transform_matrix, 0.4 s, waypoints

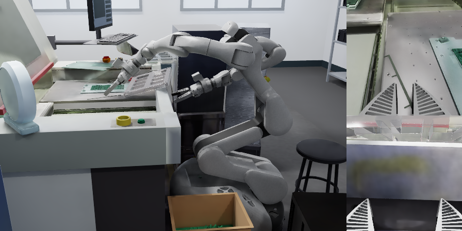R 291 -259 -34, 94 1 -35, 2 -100 3, 119. L 691 -196 29, 71 -5 -70, -8 -100 0, 28. Camera 501 1786 599, -9 -93 -34, -100 10 0
right matrix: 0.350 0.023 0.937 0.291 0.033 -0.999 0.012 -0.259 0.936 0.027 -0.350 -0.034; gripper: 0.119
left matrix: 0.698 -0.079 0.712 0.691 -0.057 -0.997 -0.054 -0.196 0.714 -0.003 -0.700 0.029; gripper: 0.028

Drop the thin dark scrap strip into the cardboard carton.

left matrix: 0.692 -0.077 0.717 0.694 -0.054 -0.997 -0.054 -0.197 0.720 -0.001 -0.694 0.014
